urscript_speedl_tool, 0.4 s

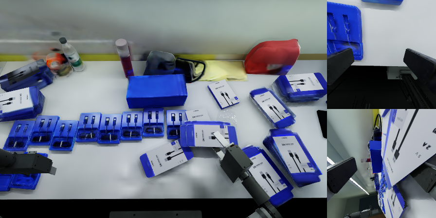R 220 722 229, -45 20 87, 9 98 -19, 86. L -462 703 104, -1 100 -3, 100 1 2, 86. Camera 800, 0 89 47, 100 0 0

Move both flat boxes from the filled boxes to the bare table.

speedl(in_tool([0.001, -0.001, 0.004, 0.04, 0.01, -0.02]), a=5) # right
rq_move(226) # right
speedl(in_tool([0.000, 0.000, 0.000, 0.00, 0.00, 0.00]), a=5) # left
rq_move(0) # left
